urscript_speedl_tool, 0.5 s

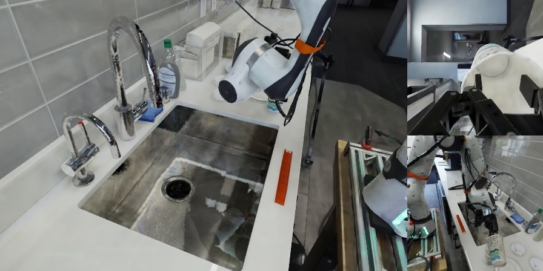R 310 330 869, 68 1 74, -1 100 0, 51. Camera 693, 3 61 79, 100 -4 0

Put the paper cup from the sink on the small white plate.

speedl(in_tool([0.000, 0.000, 0.002, 0.00, 0.00, 0.00]), a=5)
rq_move(108)
